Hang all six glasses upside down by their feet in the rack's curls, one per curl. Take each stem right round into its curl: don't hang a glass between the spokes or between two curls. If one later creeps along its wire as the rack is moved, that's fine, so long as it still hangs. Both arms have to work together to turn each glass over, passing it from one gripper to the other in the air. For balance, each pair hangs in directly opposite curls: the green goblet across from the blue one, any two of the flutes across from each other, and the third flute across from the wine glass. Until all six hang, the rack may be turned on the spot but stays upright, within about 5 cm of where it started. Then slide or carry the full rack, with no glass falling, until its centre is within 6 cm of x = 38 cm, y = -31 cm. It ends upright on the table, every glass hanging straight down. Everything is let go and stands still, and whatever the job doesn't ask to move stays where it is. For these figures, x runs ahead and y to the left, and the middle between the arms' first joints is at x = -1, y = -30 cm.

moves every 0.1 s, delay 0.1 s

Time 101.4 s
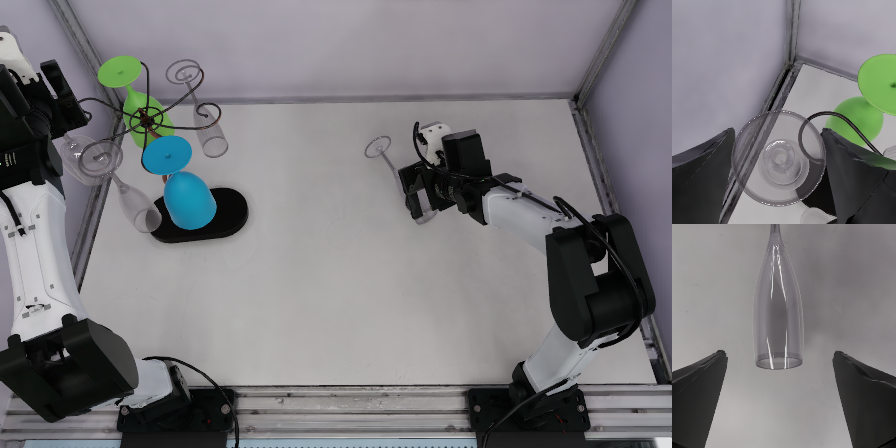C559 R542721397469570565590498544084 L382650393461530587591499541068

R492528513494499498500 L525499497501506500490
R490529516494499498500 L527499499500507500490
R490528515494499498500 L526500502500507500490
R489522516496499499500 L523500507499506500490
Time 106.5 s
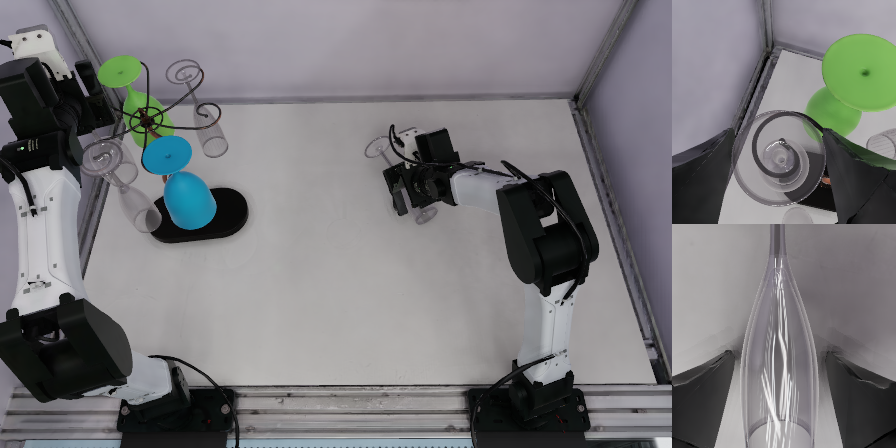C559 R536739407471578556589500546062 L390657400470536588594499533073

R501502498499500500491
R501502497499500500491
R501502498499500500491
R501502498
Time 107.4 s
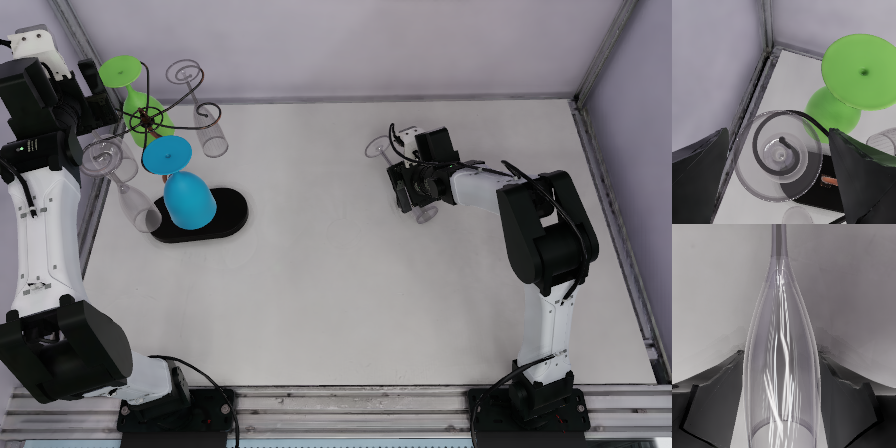C559 R536739407472578556589500546053 L390656400470536588594499533078

R501473497501498497490 L518462491502502493500
R501456496502497495490 L530472490501503488500
R501430491508491487490 L551487488500505478512
R501407488515485479490 L566491485501507471512
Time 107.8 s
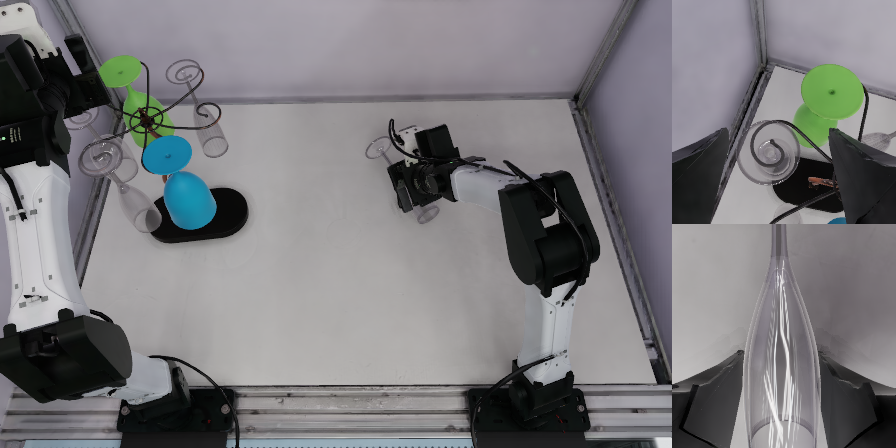C559 R537736406473580553589499546053 L395643398472532591595494531080

R499390484524478471490 L579486481503508464509
R501385480530474466490 L586479478506508460500
R507391477533473462490 L590479478507508456500
R511397476535474460490 L591484479506508453500
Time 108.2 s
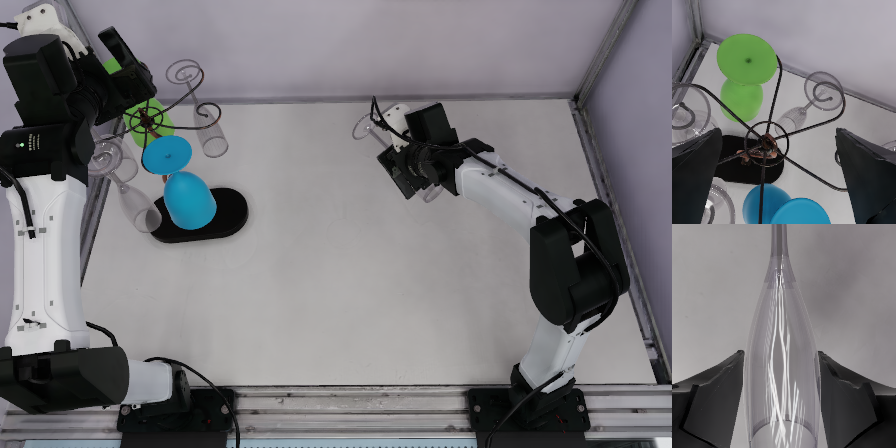C559 R534707402477573565574470560053 L419639393490533594591465522090

R513400477538475461490 L590494481504508450500
R513402477540475462490 L587500486502507448500
R512404477543476465490 L586500490501506447500
R509400480547475468490 L585495492502505446500
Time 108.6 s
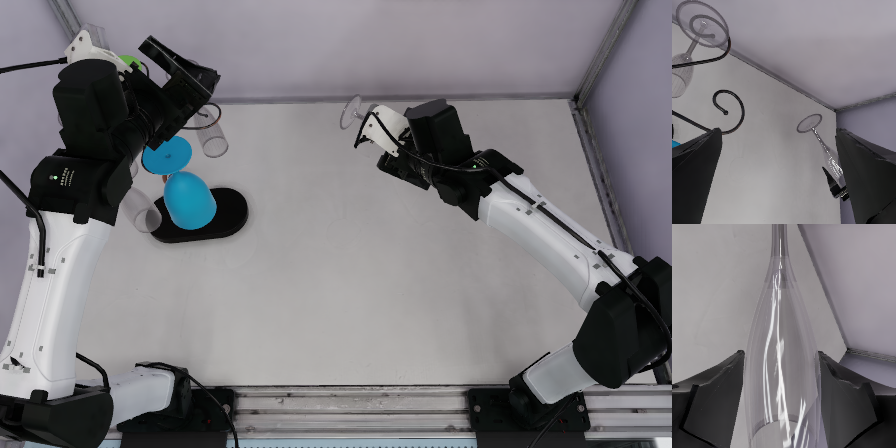C559 R534681395478557579546434560053 L445636385514528595573432509090

R505402482547477474490 L577491494502503449500
R502404483547478478490 L569488495503502451500
R497416486541480484490 L553485499503500457500
R493428487536481487490 L542484500502498463500
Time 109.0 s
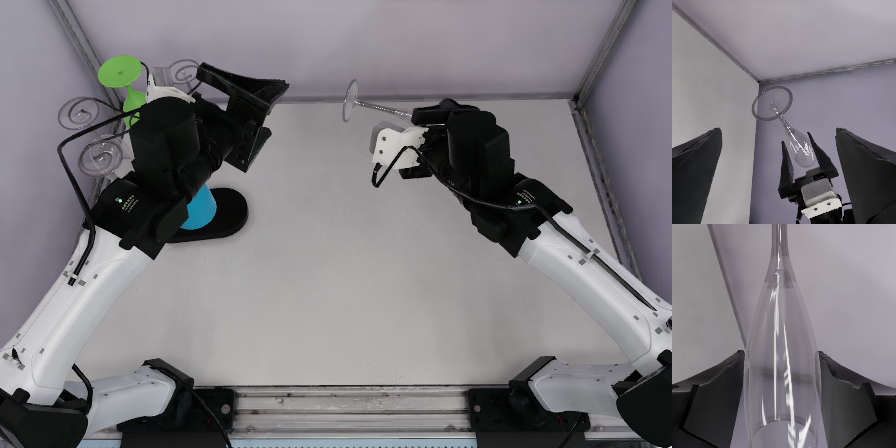C559 R538652388468526591511406531053 L477638379536517592533406504090

R494446491528486491490 L526484503502497472500
R495460493522489494490 L518487505502497479500
R497473495515493497490 L510497508500497487500
R498480496511495498490 L505503509499498493500
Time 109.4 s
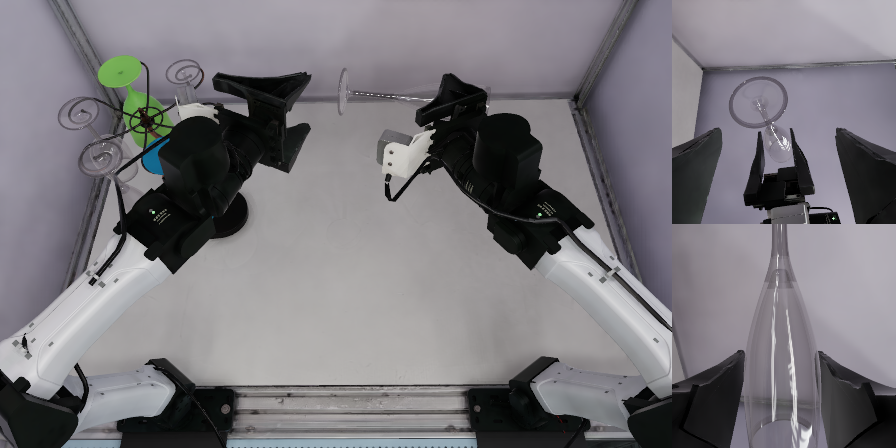C559 R536639386456510590500401511053 L486633377539504592506400501090

R499483496509497500490 L503506508498498497500
R500485496508498501490 L503508507
R501485496507499501490 L503510506
R502486497507499501490 L504510506
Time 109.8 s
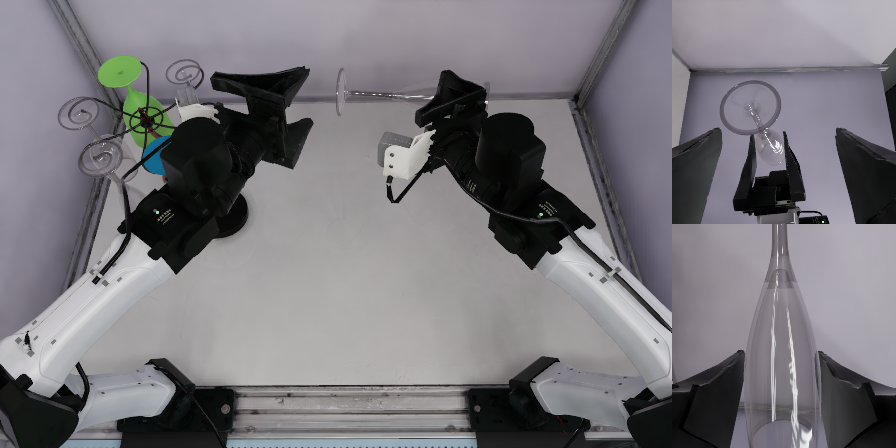C559 R535638386454508589498400508053 L486632378538501593502400501090

R502487497506500501490 L504510505
R501490498505500501490 L503508503
R500494499 L501504501
hold
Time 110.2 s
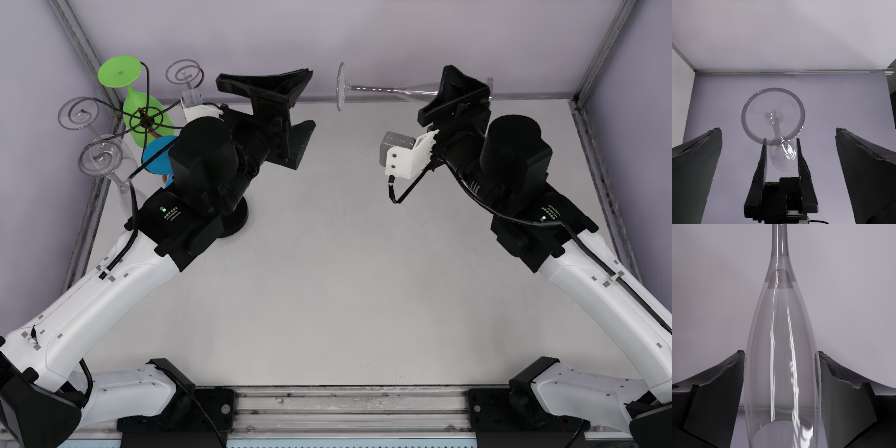C559 R535634385454502589499400502053 L487634380537504593502400503090

R500502501
R500503501
R500504501
R500503501
R500503500
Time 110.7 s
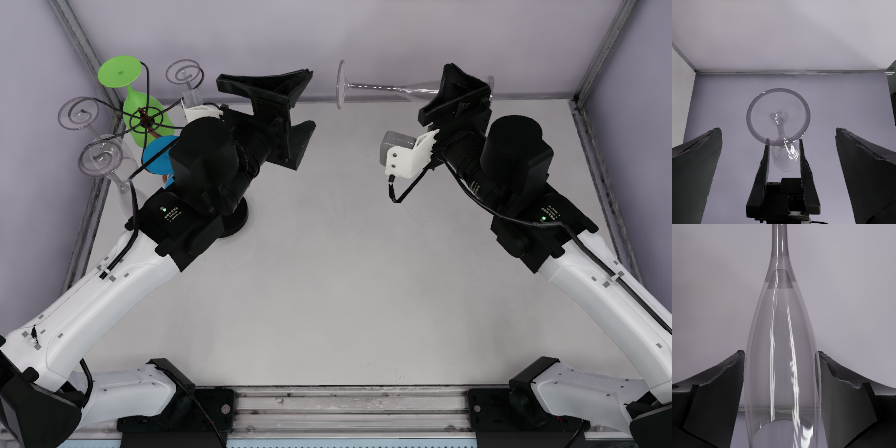C559 R535634385454501589499400501053 L487634380537504593502400503090

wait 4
R495502498499498500490 L501502499
R491501495499497500490 L501505498500501500500
R481501490499493500490 L501505499
R472501485499490500490 L501504499
R469502482499489500490 L500499498
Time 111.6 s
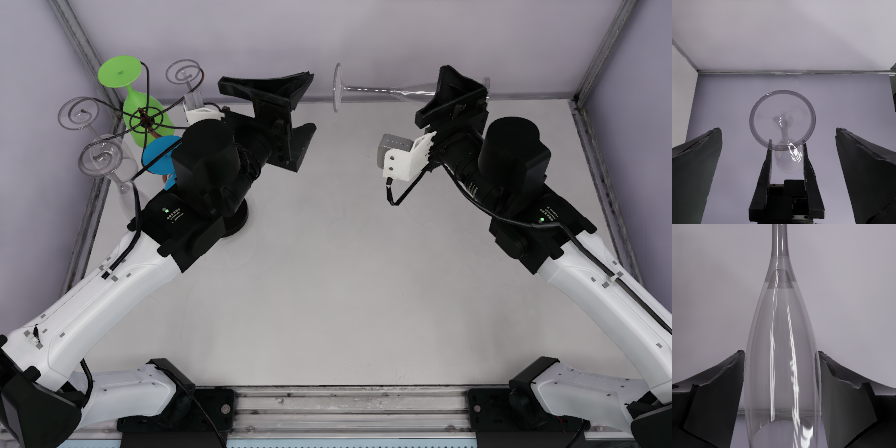C559 R533634384451501587499400501053 L487636380537504593503400504090

R470501482499490500490 L501499498
R477501486499492500490 L500499498
R483501489499494500490 L500499498
R490501494499496500490 L500499498
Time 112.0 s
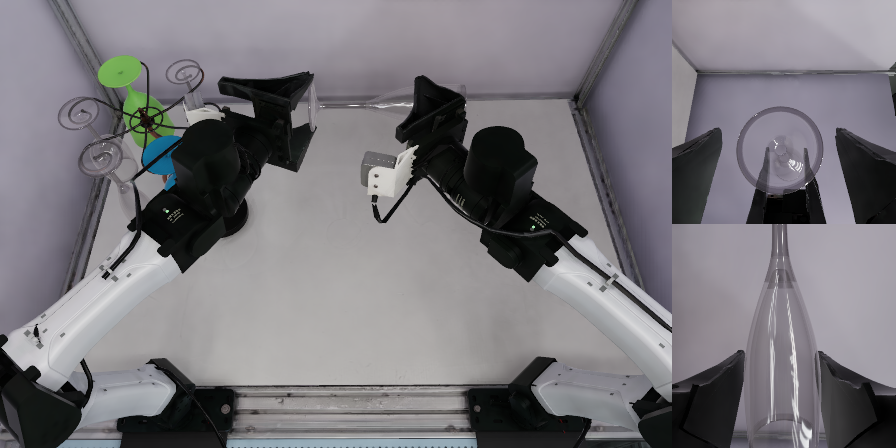C559 R525634380443501582499400501053 L487636380537504593503400503090

R494501496 L500499498
R495501497 L500499498
R496501498
R496501498
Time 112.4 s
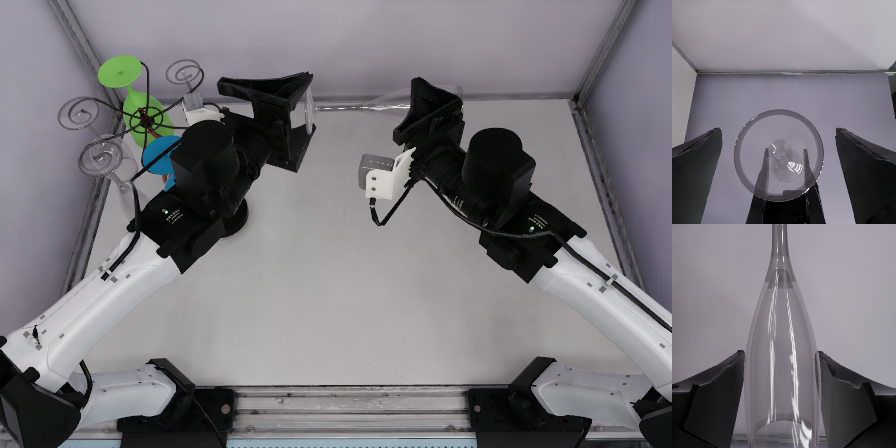C559 R524634379443501582499400501053 L487636380537504593502400503090

R496501498
R496501498
R496501498
R497501499
R499501499
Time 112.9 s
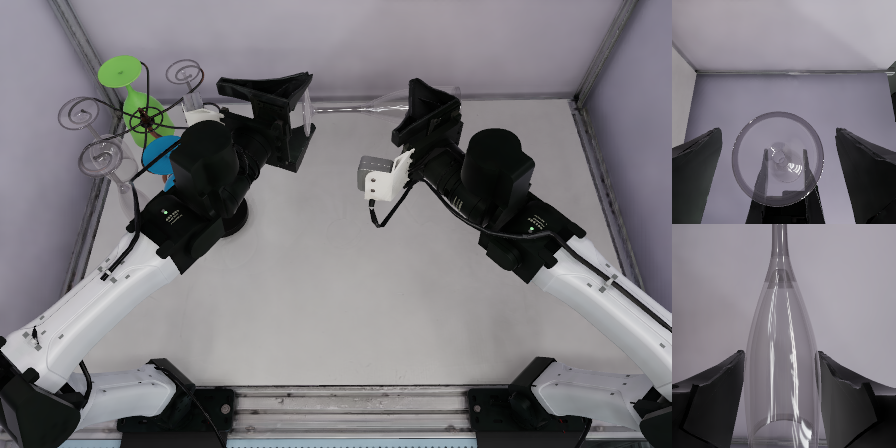C559 R523634378441502581499400501053 L487636380537504593502400503090

hold
hold
hold
hold
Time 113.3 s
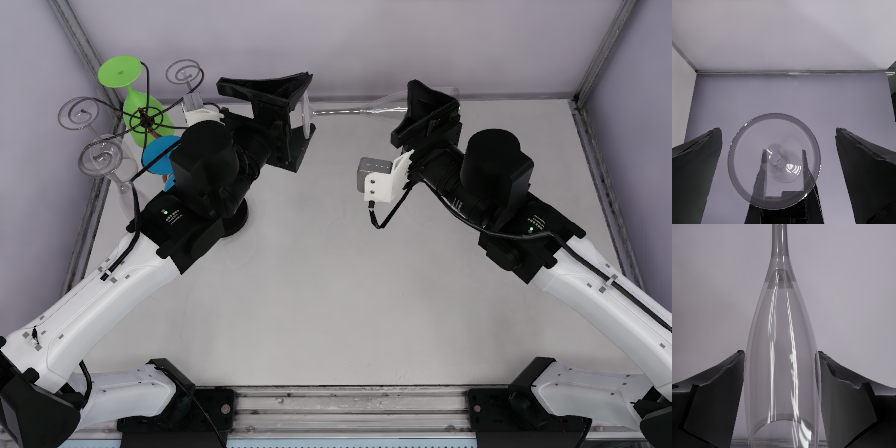C559 R523634378441502581498400502053 L487636380537504593502400503090

hold
L501502500499500500469
L501504500499500500469
L500504500499500500478
L500502500500500500491
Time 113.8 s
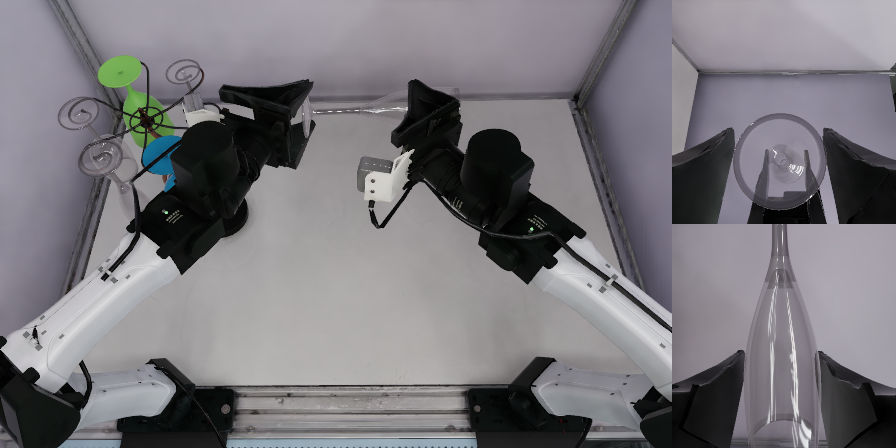C559 R523634378441502581499400502053 L487636380537504593503400504069

R500499500500500500538 L500501500500500500491
R500499500500501500538 L500500500500500500491
R500498500500501500531
L500497500
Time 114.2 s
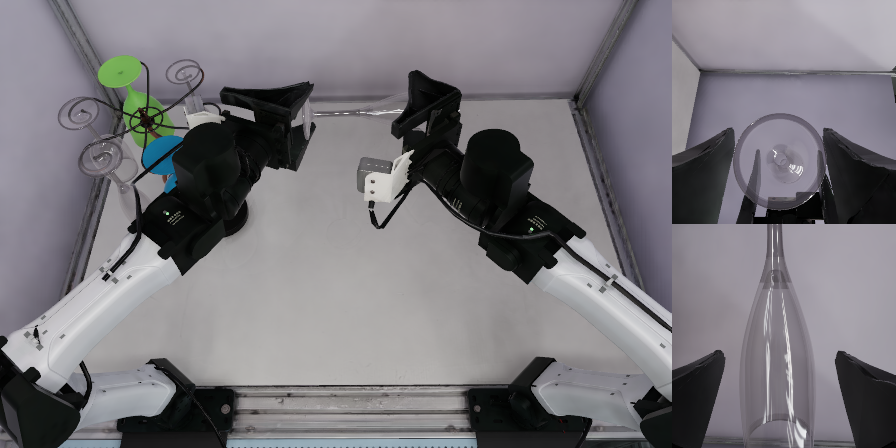C559 R523635378441503581498400502088 L487638380537505593503400505069

R501499501 L500497500
R502498502 L500497500
R502499502 L500497500
R501499501 L500497500
R501501502 L500497500
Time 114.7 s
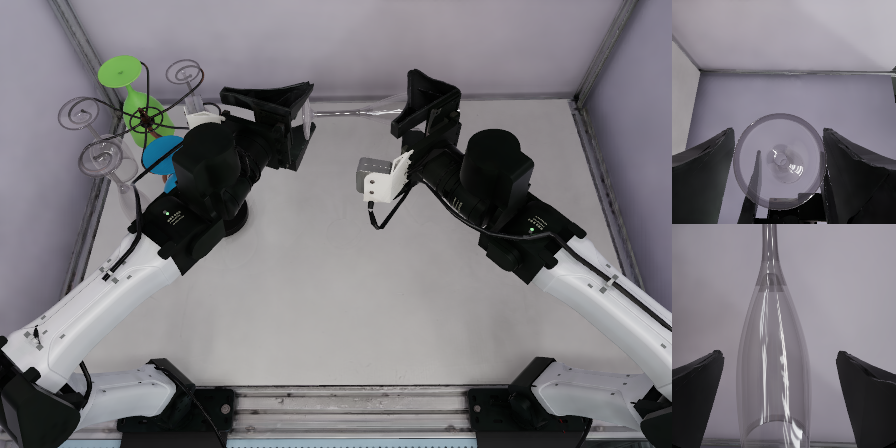C559 R522634378441502580499400502089 L487638380537505593503400505069

R505502497 L500497500
R508502492 L500497500
R518502478 L500497500
R528502464 L500497500
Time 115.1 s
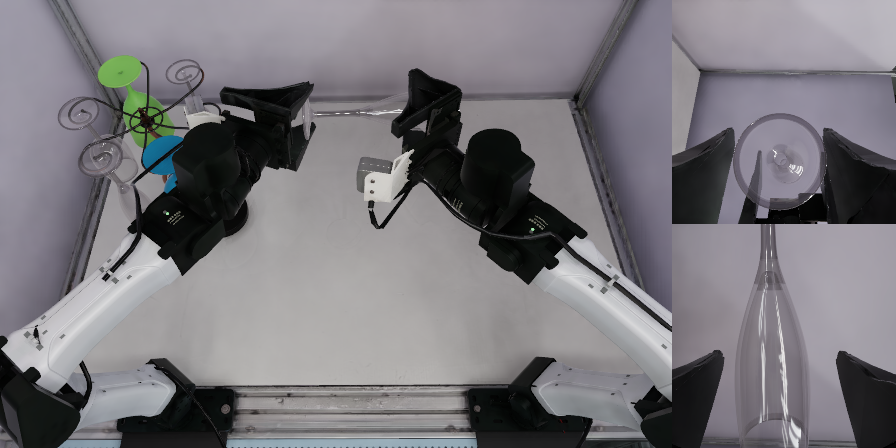C559 R523633377441502581499400502089 L487638380537505593503400505069

R534507456497501500500 L498497502501501503490
R536515457493502499500 L496498504501501507490
R530525470485506498500 L490500510501503517490
R524536482478508497500 L484501517502504526490
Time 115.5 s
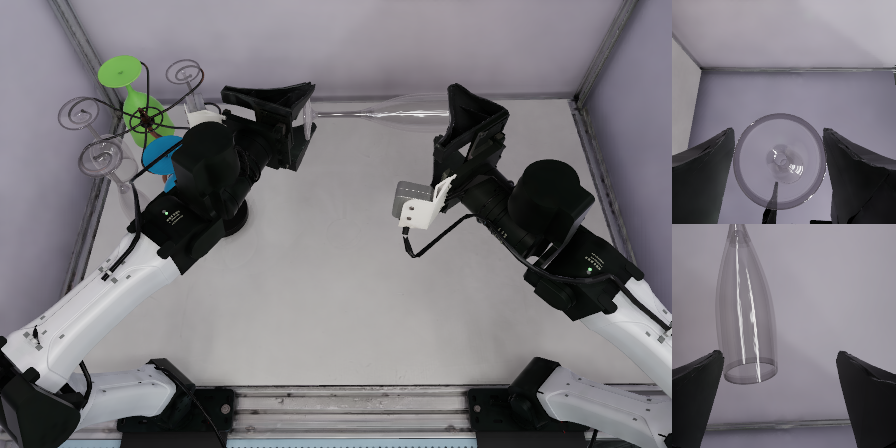C559 R534627363441496581505400499089 L487637380538506592505400504069

R522542491468512501500 L476504526503505539490
R524543495462516505500 L474509529503508548490
R529541494460520512500 L473515530504510556490
R531544492458521517500 L472520529504511561490
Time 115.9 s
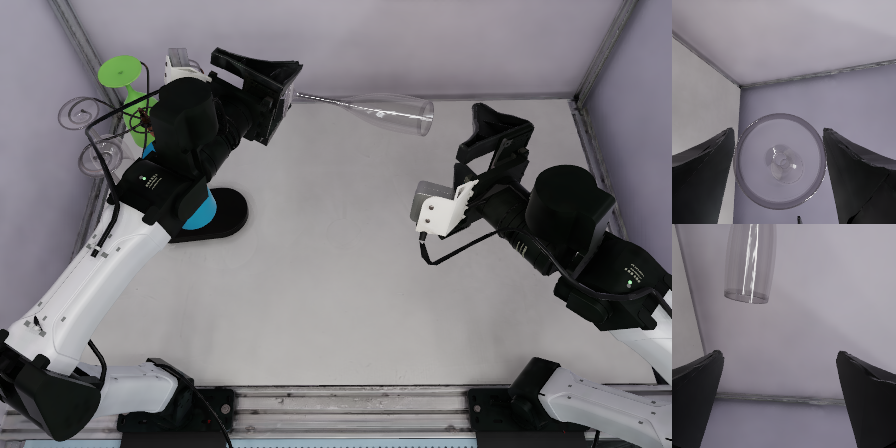C559 R540632359448511584508402518089 L480634387536512592531405500069

R533547490459523523500 L470523528506512563490
R534545489461524528500 L468523527507513564490
R532543488465525534500 L467521526509512561490
R528539486469524538500 L466518525510511558490
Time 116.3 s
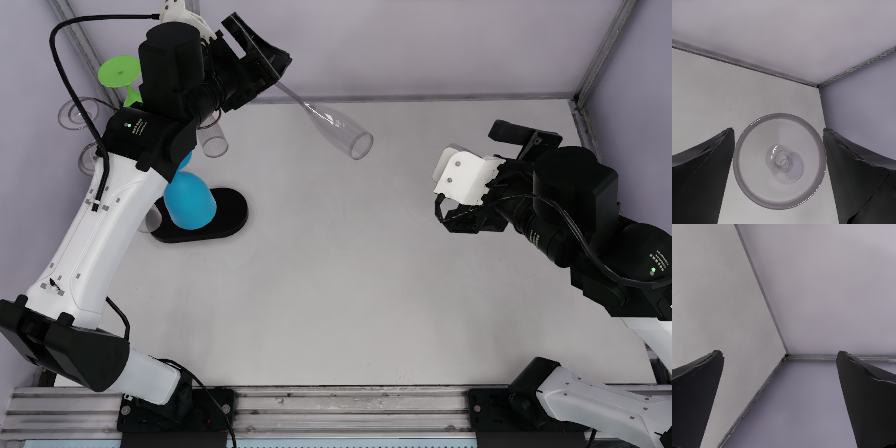C559 R551642358463534587539421547089 L471636399533527591580441488069

R524536485475523543500 L467517522510509550490
R522534484480523546500 L466516521510507543490
R518533484486522545500 L463518518508503532490
R513531487490521544500 L462520517507499523490
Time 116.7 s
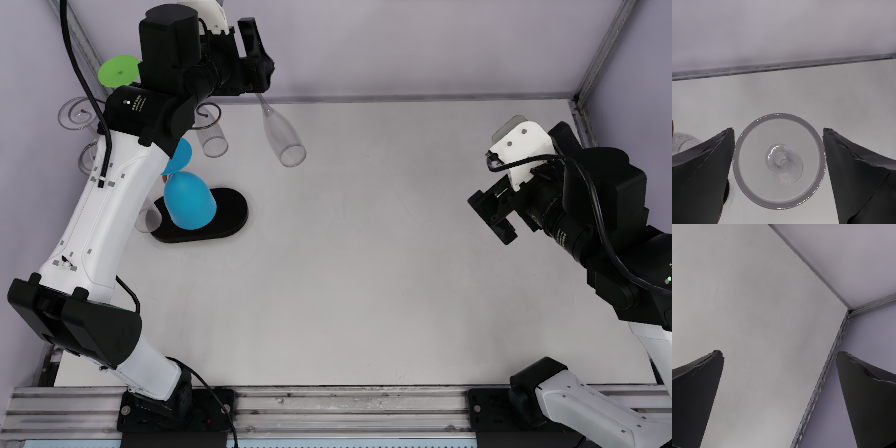C559 R562650354475540588578455543089 L462641406527532591596484477069

R506524493494518538500 L468522514504497514490
R503520499497515533500 L475517509503497508490
R500514502499510525500 L484501504505498504490
R499510502500507518500 L489492501506498502490
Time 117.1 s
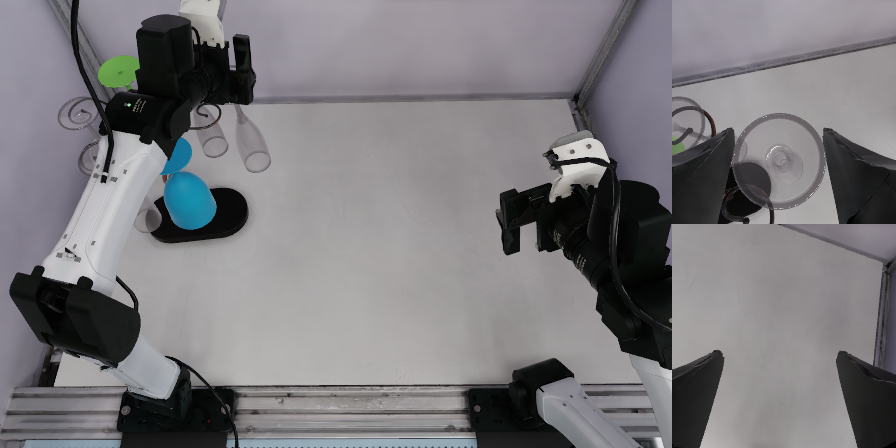C559 R567657350481536591596487525089 L454649410521536591598498478069

R496506503501503511500 L492490499506499501490
R495506503500500507500 L493492498504499500490
R495507503500499503500 L493495498503499500490
R496507503 L493497499
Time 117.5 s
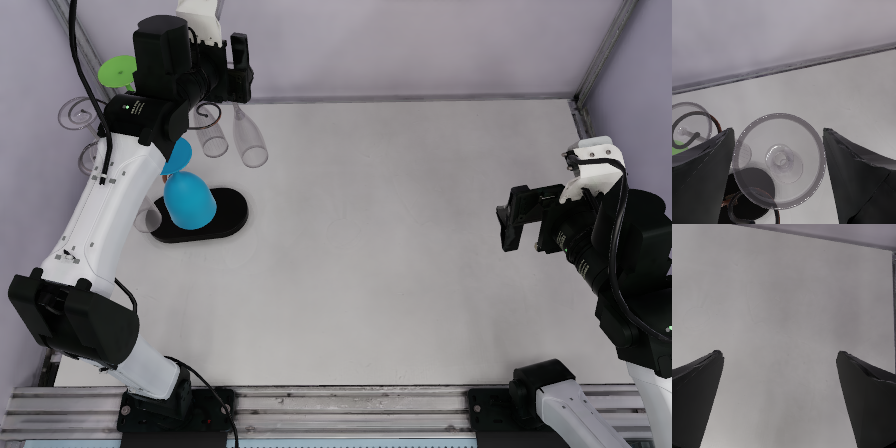C559 R568657350483533593598499519089 L453648410521534592598499478069

R496508503 L494497499
R496508503 L496497499
R497507502 L499498500
R498503501
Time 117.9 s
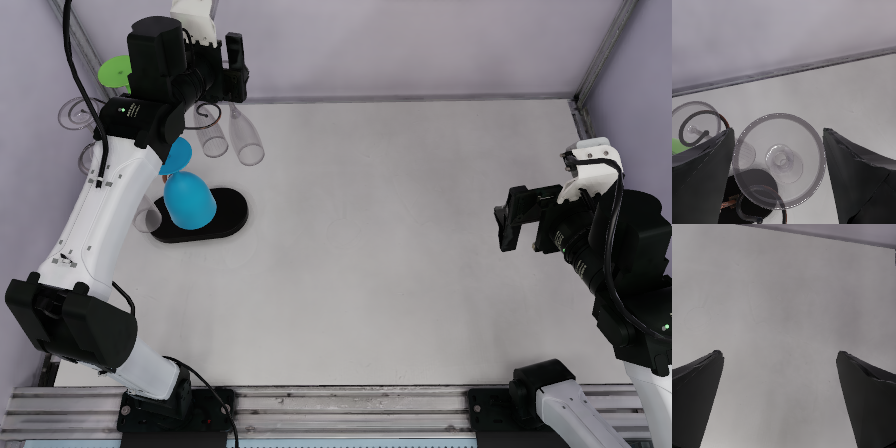C559 R567658351482533593598499519089 L451647410520532593598500479069

R498500500
L500502500
L500502500
L500502500
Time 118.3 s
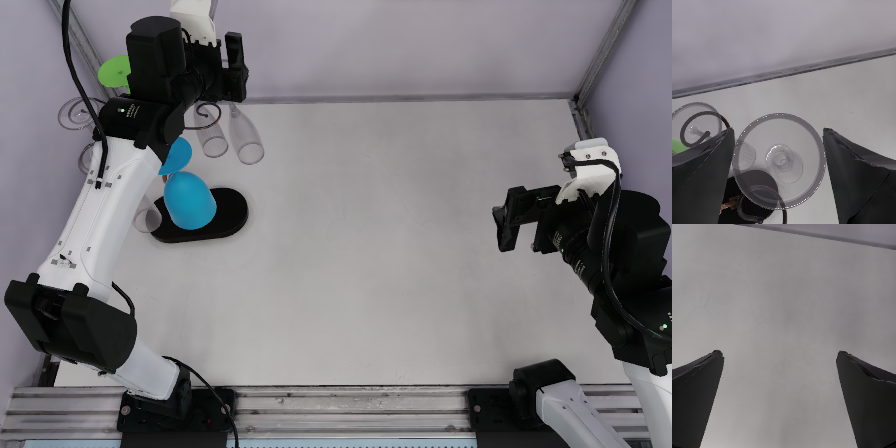C559 R567658351481533593598500520089 L451647410520531593598500479069

hold
L501502500
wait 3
L495501500500498500490
L489501500
L480500499500495500490
L473496498501493500490
L471494495502493500490
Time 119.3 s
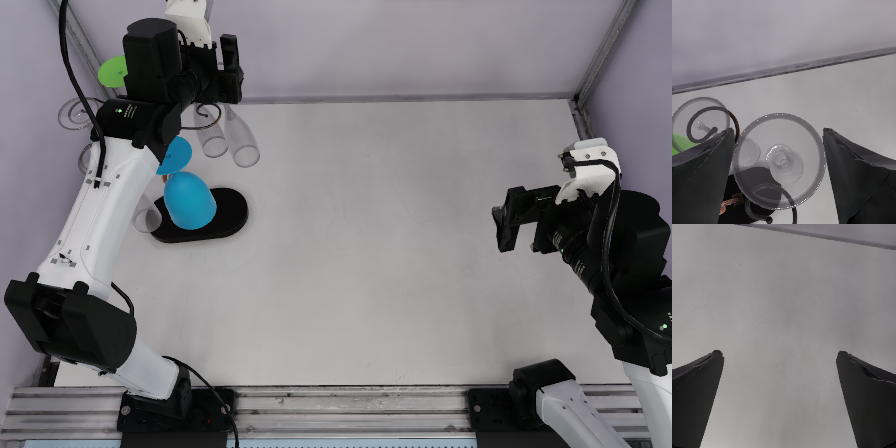C559 R567658351481533593598500520089 L448649411517533593598500482069

L472493493502493500490
L474495490502494500490
L477496488501494500490
L482497483501496500490
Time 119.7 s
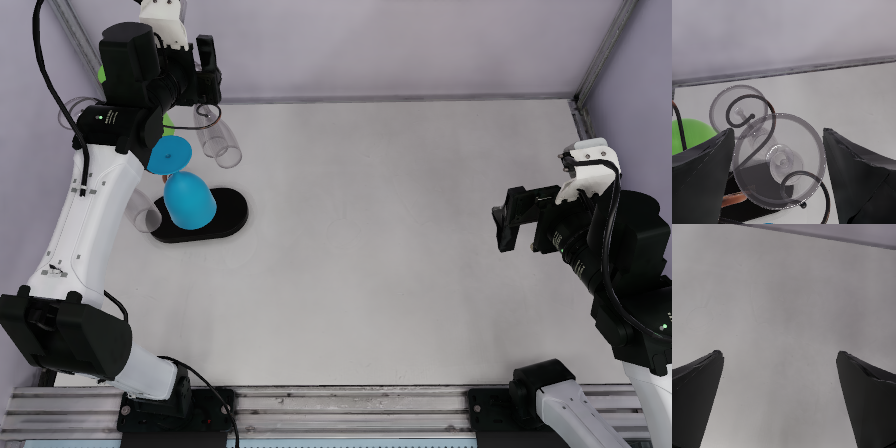C559 R567658351481533593598500520089 L440648409511532594599500488069

L487497480502497500490
L493498477
L498498476
L505496479502502500490
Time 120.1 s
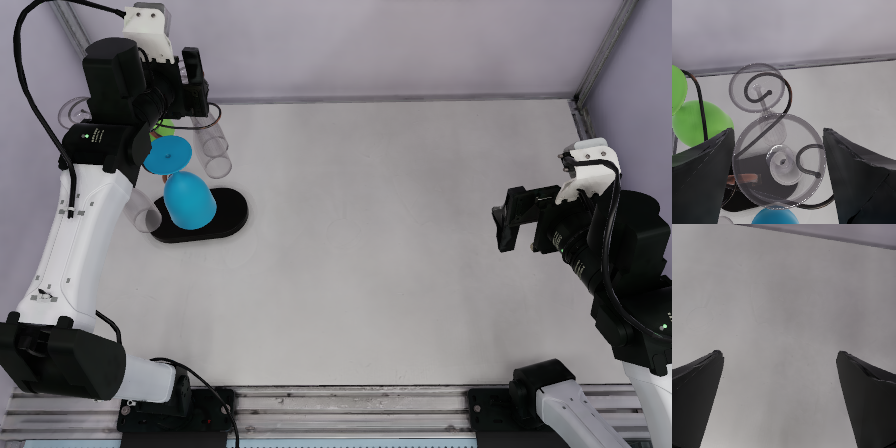C559 R567658351481533593598500520089 L435648402508531595600499491069

L511498481501503500490
L518500485501505500490
L523501488500506500490
L525502493500507500490
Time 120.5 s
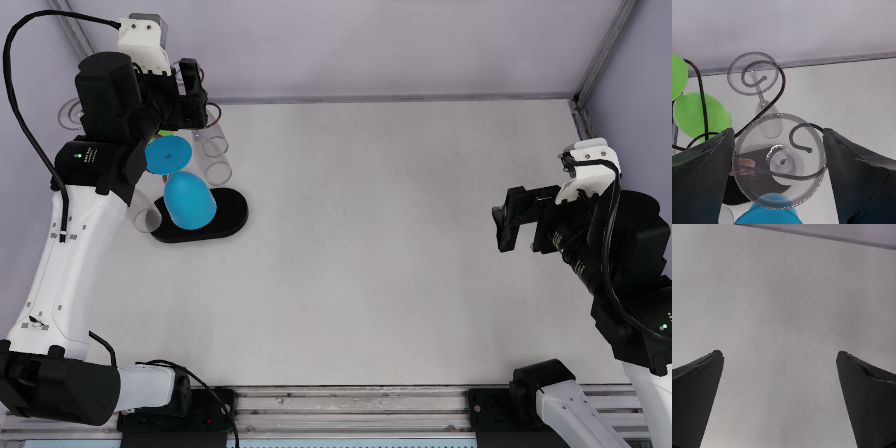C559 R567658351481533593598500520089 L437647396511529595599499489069

L524501496500506500490
L522501501499505501490
L521500505499505501490
L517499511499503501490
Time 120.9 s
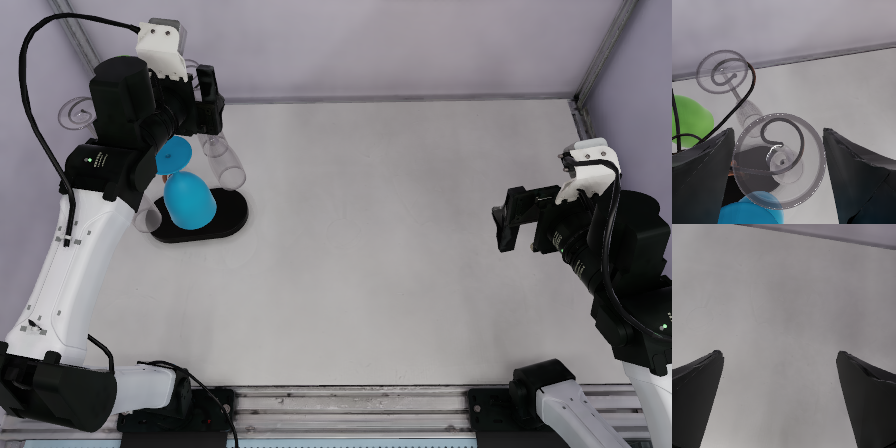C559 R567658351481533593598500520089 L444647395517530594598499482069

L514498515
L510494518
L505490518
L500488517502498500490
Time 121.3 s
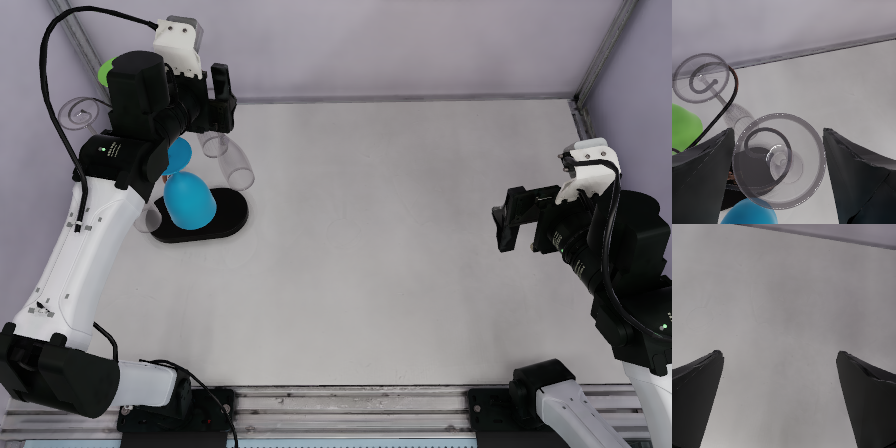C559 R567658351481533593598500520089 L447650398519533593598500480069

L497488516
L492489513502497500490
L487490511502496500490
L487494508501496500490
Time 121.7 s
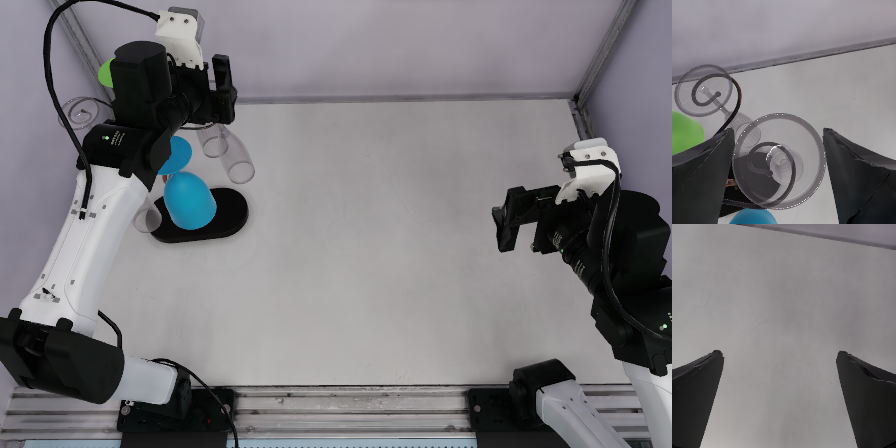C559 R567658351481533593598500520089 L446649401518533593598500481069

L489496505501496500490
L495502505499498500490
L498508505498499500490
L500514505496499501490
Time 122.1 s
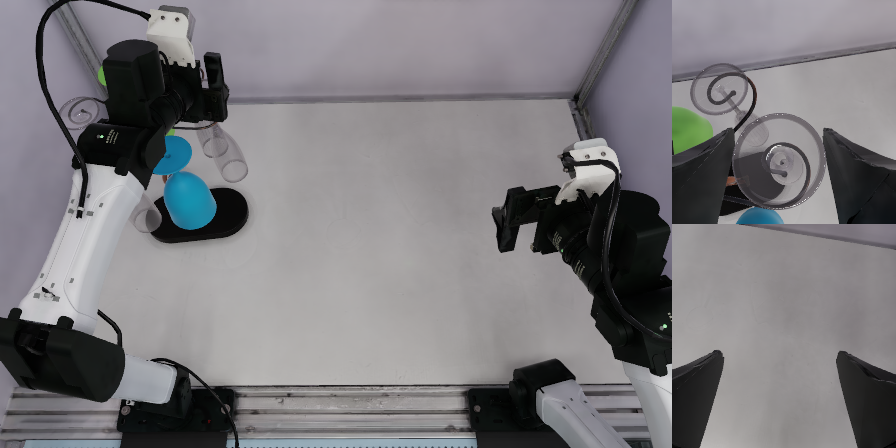C559 R567659351481533593598500520089 L444649402515533593599500484069

L501520505495499501490
L501522505494499501490
L502524505494500501490
L502517505495500501490
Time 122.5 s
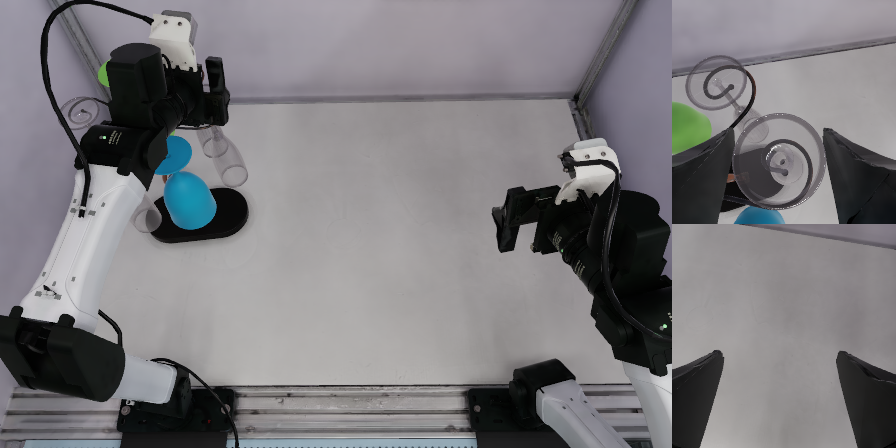C559 R567659351481533593598500520089 L443652402515535592599500484069

L501513504497499501490
L501508504
L501508504
L501506504
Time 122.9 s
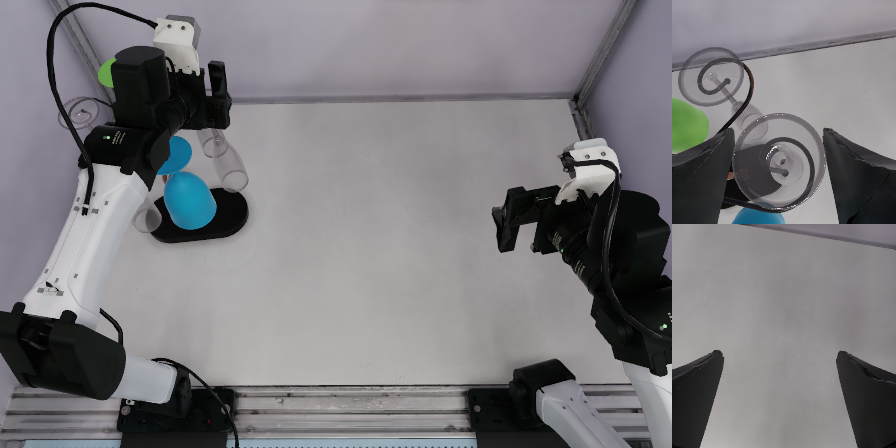C559 R567659351481533593598500520089 L444655402515537592599500484069

L501506504
L501505504
L501504503
L501502502
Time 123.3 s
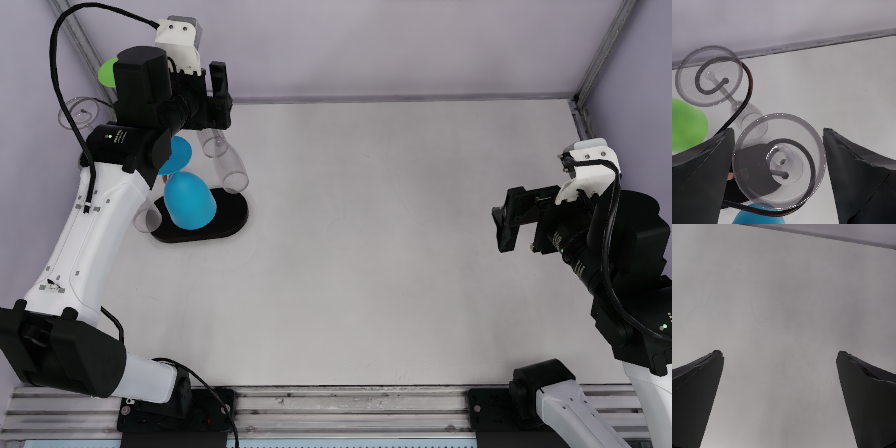C559 R567659351481533593598500520089 L444656403515538591599500484069

hold
hold
hold
hold
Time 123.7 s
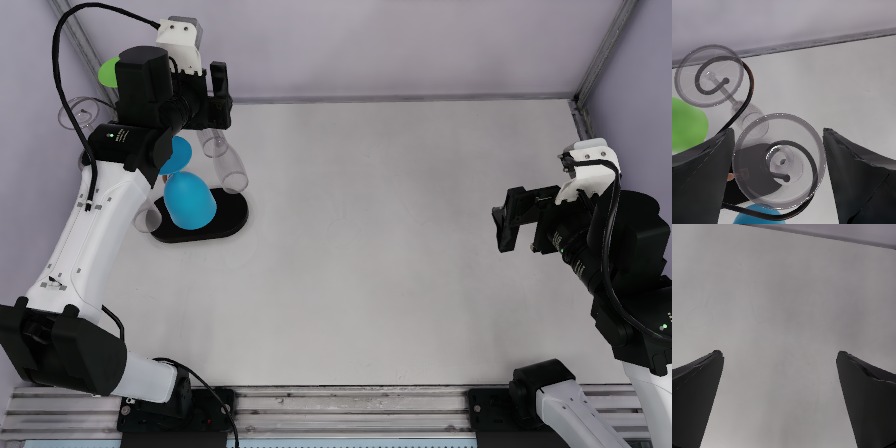C559 R567659351481533593598500520089 L443656403514539591599500485069

hold
hold
L501499499500501499514
L501499499500501500511
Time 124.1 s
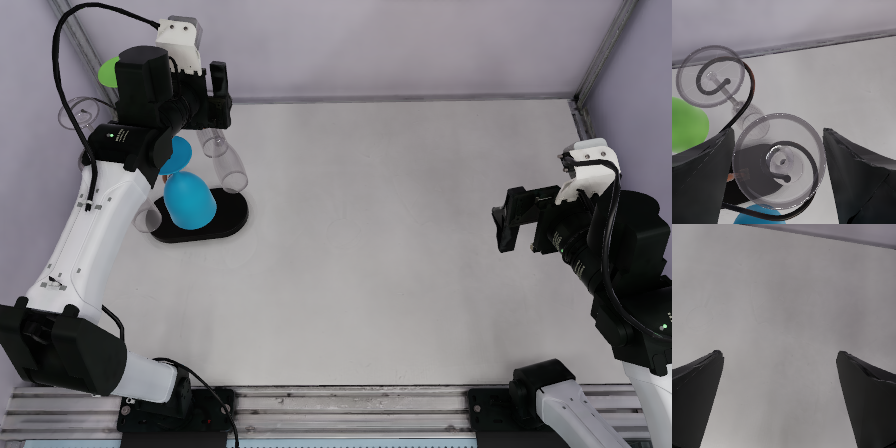C559 R567659351481533593598500520089 L443656403514538591599500485069

L501499499500501500509
L500501499
L500501498
L500501499
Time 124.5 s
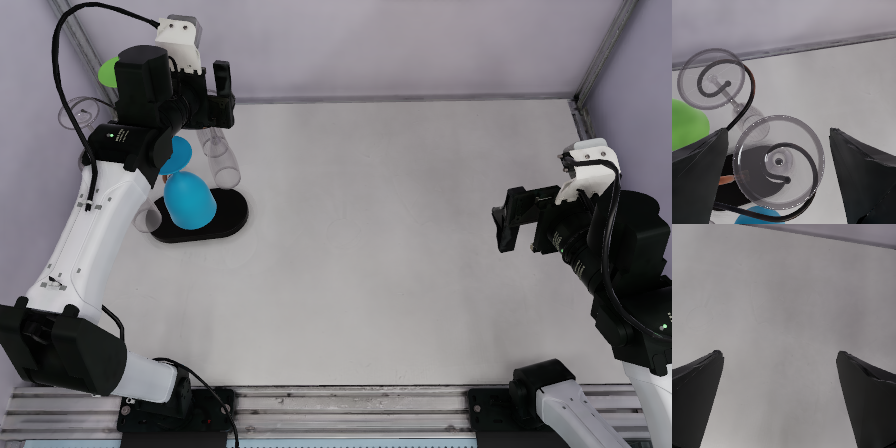C559 R567659351481533593598500520089 L443656404514537592599500485080

L500501498
L500501499
L500496498
L500491497
L499477494499500500500
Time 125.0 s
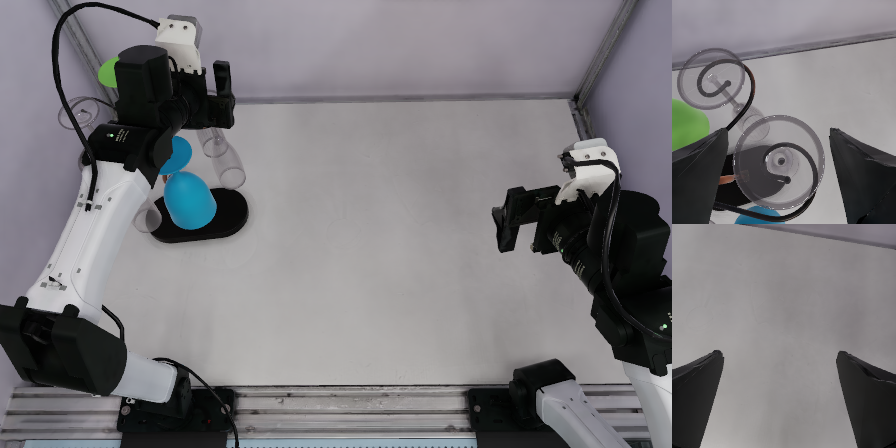C559 R567659351481533593598500520089 L443656403514538591599500485080

L499463493
L494460492500495499500
L489469491498491499500
L478488490496482498489
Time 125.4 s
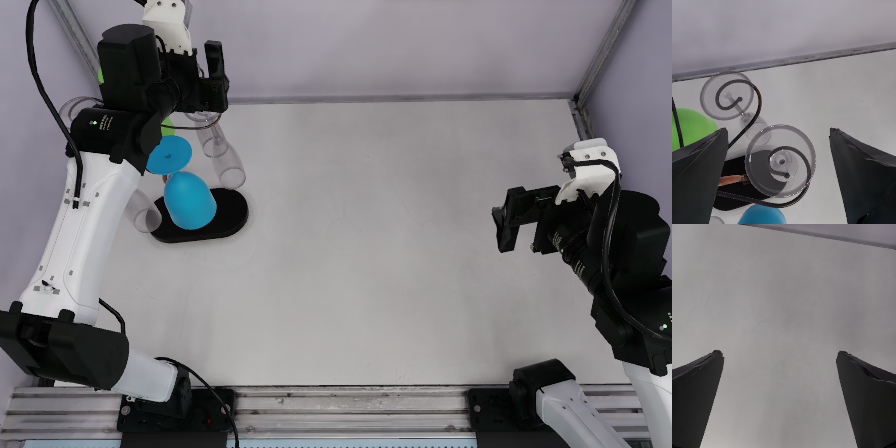C559 R567659351481533593598500520089 L443644402513534593599500486080

L470500491495474496489
L462508490496466495484
L456507489498460494491
L452505488501458494486
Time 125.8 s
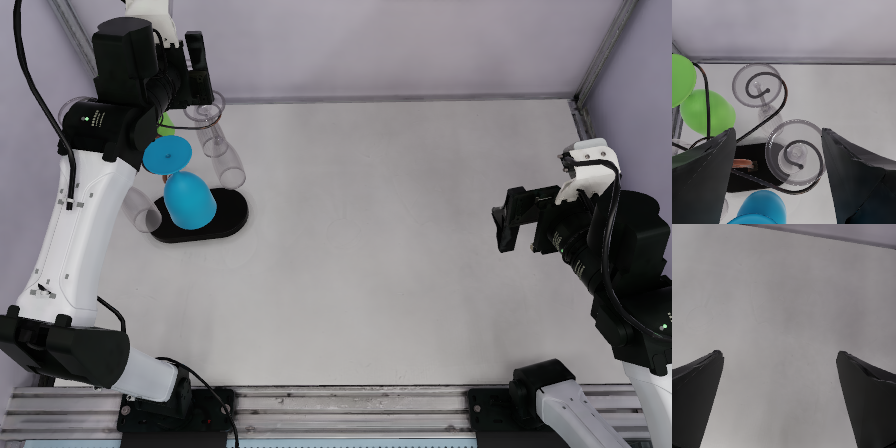C559 R567659351481533593598500520089 L436642400495537593600498506064

L449506487502456494491
L453506487502460495489
L458506486502464495494
L468507489501472497494
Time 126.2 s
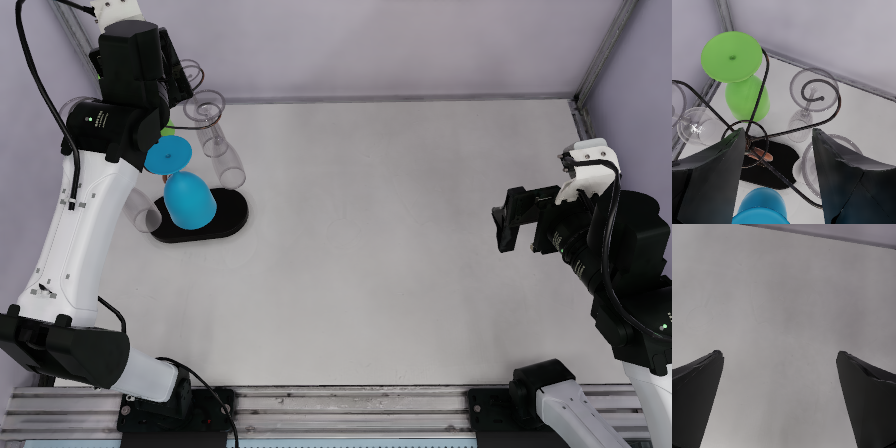C559 R567659351481533593598500520089 L425642398465535587591492540050

L476507492500478498500
L484506495499485499500
L489505496499490500500
L492502496500493500500
